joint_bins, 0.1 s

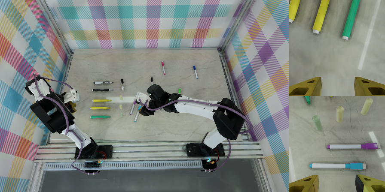R joints 53 89 54 -14 -14 -16, 219 40 111, 20 64 -74, 96 -29 1, 36. L joints 40 99 75 -83 21 116, 222 416 114, 1 -45 -89, -95 -28 13, 32. Camera -188 32 982, 48 -1 -88, -2 -100 0

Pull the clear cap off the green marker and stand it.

done
